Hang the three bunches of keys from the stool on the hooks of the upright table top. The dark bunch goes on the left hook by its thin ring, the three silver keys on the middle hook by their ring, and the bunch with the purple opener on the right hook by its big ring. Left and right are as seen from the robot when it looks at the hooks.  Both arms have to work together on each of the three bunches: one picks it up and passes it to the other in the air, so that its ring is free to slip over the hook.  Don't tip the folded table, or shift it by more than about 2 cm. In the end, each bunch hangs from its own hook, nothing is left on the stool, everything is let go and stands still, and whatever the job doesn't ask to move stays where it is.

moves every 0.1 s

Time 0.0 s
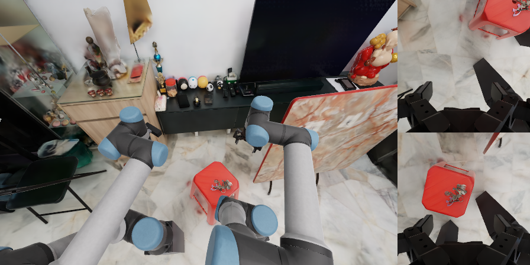C552 R557675358497600497580500440085 L434675348497600496580500440085

R499528491491504508500
R498555483482507516500
R497581474473511524500
R496599468468513530500
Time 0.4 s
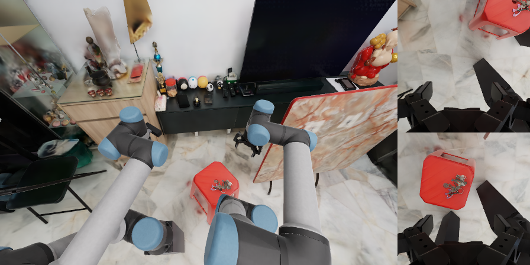C552 R557685355487598485577500437085 L434675348497600496580500440085

R491603462465516535495
R487603458465519538495
R479596453466524542492
R472589449467528545490
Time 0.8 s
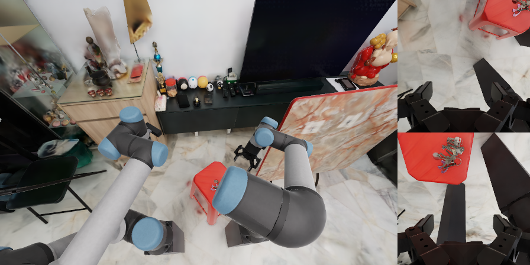C552 R555710346457581461567500426082 L434675348497600496580500440085

R466572455474534548490
R462557463480540548493
R473541485493546542489
R485530505504552534492
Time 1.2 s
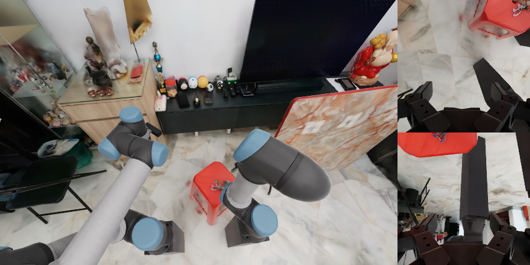C552 R548726337420551468539505408074 L434675348497600496580500440085

R514522526517552518489
R540518541526552503490
R568513547531546486488
R588508547533541473491
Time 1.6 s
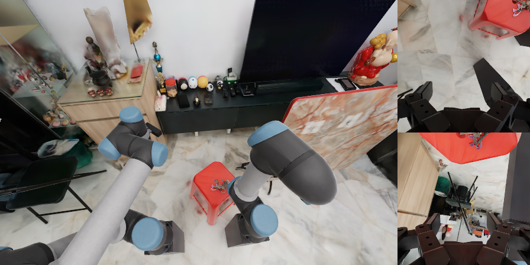C552 R555731345412545514497524403065 L434675348497600496580500440085

R603500540531534463490
R611493534529529457492
R615483525526524453491 L513514501500509500500
R616475518523520450494 L525528502500519499500
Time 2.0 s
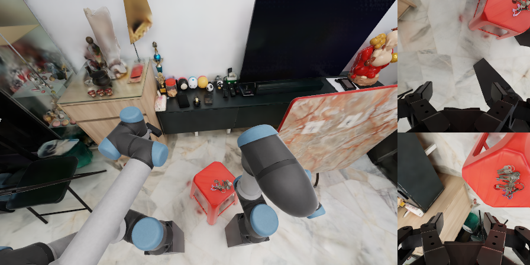C552 R581730355438562548486552416057 L435675348497600496579500439085

R614464510519516448492 L544549503500532499489
R611454504516513446494 L558566504500543499489
R605443498513511445493 L569578504499551499483
R601435494511509444495 L575585504499556499483
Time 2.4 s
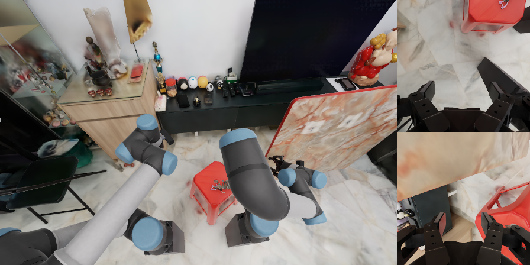C552 R608720358475572565503568427050 L447689350497600497556500417076

R594426490509508443492 L578588504499558499483
R589419487507507442494 L579589503499559498488
R580411484505505441492 L579590503499559498485
R572405482503504440494 L579590503500559498487
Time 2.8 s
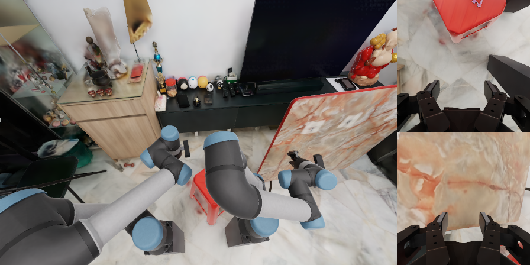C552 R631701357514568572532566432045 L466710353497600499510499401063

R561399481500503438492 L579590503500559498484
R553394481498502437493 L578591503500559499487
R543395482496501435490 L578591502500559499484
R535397483494500434492 L578591502499559499487
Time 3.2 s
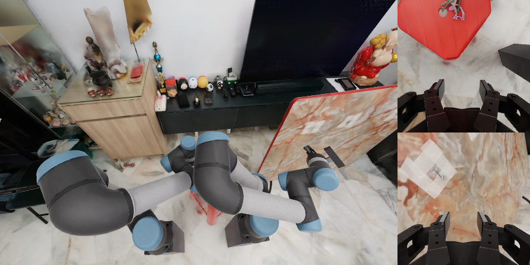C552 R646676353548550572560542432038 L486731355499600500462499408050

R529423485492498438487 L578591502499559499485
R526449488491497442489 L578591502499559499488
R521498492493495458487 L576588503500552499486
R517539497496494472489 L573585503500546499489
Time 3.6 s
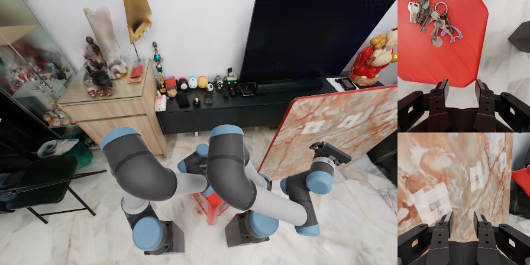C552 R653662350565526572573506432028 L504752357499600500423499436038

R510556500498494486490 L567580503500534499493
R505562502500495495494 L562575503500525499495
R501547502500497499500 L557570502500515499500
R499531502 L554567502500509500500
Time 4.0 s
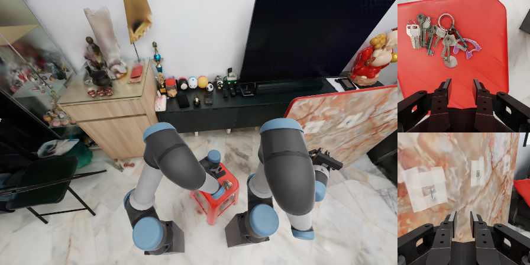C552 R655675350563521574576499435020 L520770359500600500411500455032

R499518501 L540551501500505500500
R499509500 L527535500
R499505500 L515520500
R498503500 L507511500
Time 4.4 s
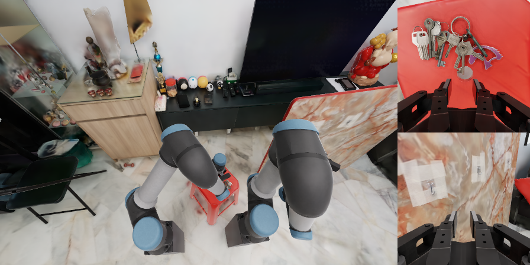C552 R655678350563521575576499436020 L527780359500600500409501458032

R499502500 L503506500
L501503499
hold
hold
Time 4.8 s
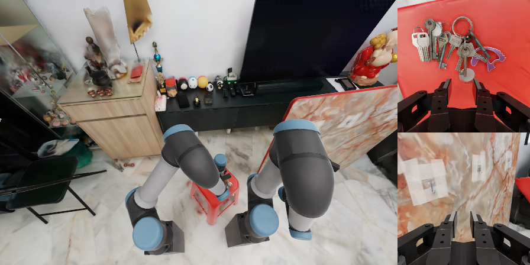C552 R655678350563521575576500436020 L528781359500600500409500459032

L499498500
L498498500
L498498500
L498498500
L499498500
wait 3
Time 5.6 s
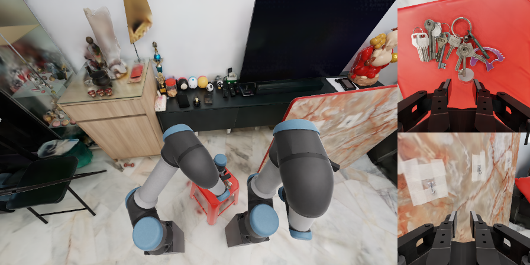C552 R655678350563521575576500436020 L528781359500600500409500458032

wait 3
L500504500
L501508499
L501511499
L502513498499499500500
L502513498
L502513497
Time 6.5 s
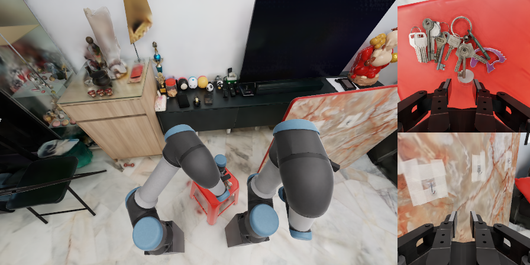C552 R655678350563521575576500436020 L528783359500600500409500458032

L502512497
L502510498
L502509498
L503509498
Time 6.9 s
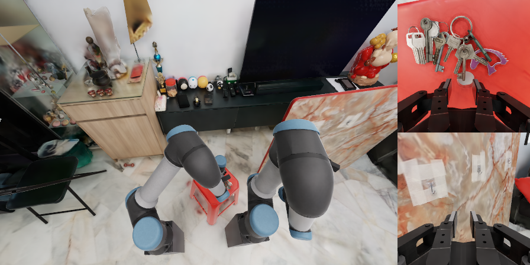C552 R655678350563521575576500436020 L528785359500600500409500457032

L503509498
L503509498
L503508498
L502507498
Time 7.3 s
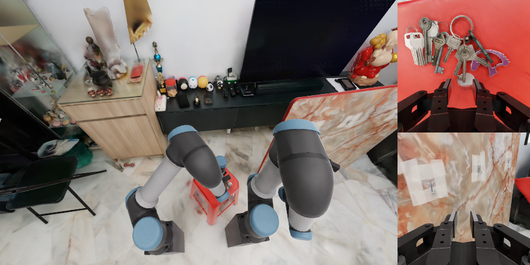C552 R655678350563521575576500436020 L528787358500600500410500457032

L502507498
L502507498
L502506498
L502506498
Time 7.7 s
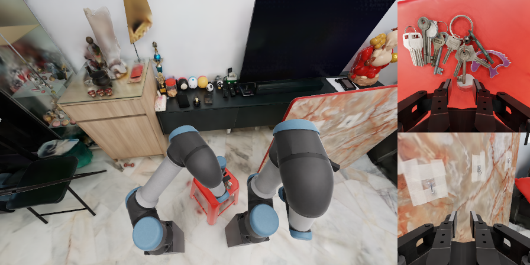C552 R655678350563521575576500436020 L528788358500600500410500457032

L502506498
L502506498
L502506498
L503506498
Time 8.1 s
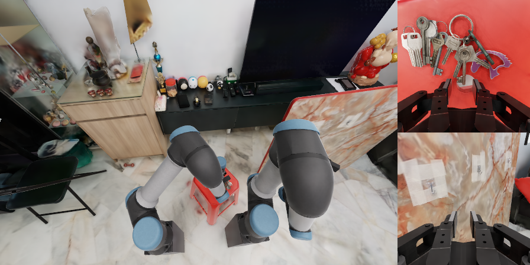C552 R655678350563521575576500436020 L528789358500600500410500457032

L503506499
L502506499
L502506499
L502505499
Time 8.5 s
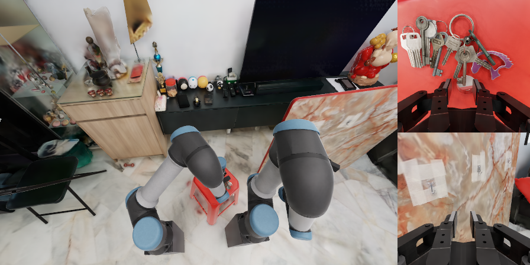C552 R655678350563521575576500436020 L528790358500600500410500457032

L502504499
L502503499
L502503498
L502502498
L501502499
